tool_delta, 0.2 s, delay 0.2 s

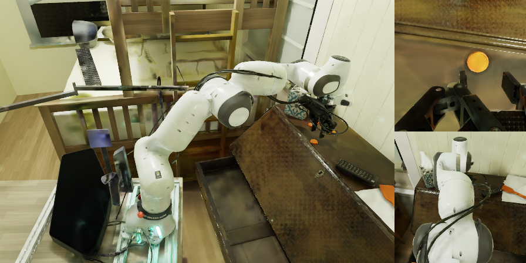R 536 706 933, 3 100 1, -35 0 94, 48. Camera 1015, 0 60 80, 100 0 0

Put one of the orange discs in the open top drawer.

R512496527500499500500
